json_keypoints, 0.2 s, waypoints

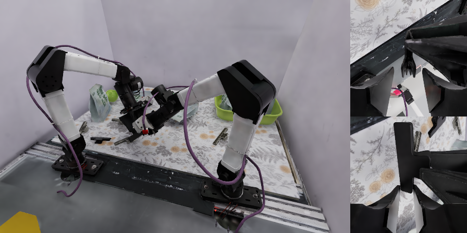R 166 61 107, -14 73 -67, 37 67 65, 20. L 149 98 129, -32 -50 -81, -19 -80 57, 49. Camera -365 -186 576, 80 17 -57, 20 -98 -1
{"right": {"points": [183.4, -26.1, 187.6, 158.8, 48.1, 94.4, 173.4, 74.6, 120.1]}, "left": {"points": [186.5, 158.2, 225.5, 142.0, 70.7, 148.3, 155.0, 125.9, 109.0]}}

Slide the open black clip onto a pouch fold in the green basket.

{"right": {"points": [184.0, -25.8, 187.1, 163.6, 55.4, 100.6, 171.0, 68.6, 113.6]}, "left": {"points": [186.5, 158.2, 225.4, 142.1, 71.1, 148.0, 155.0, 125.6, 109.3]}}
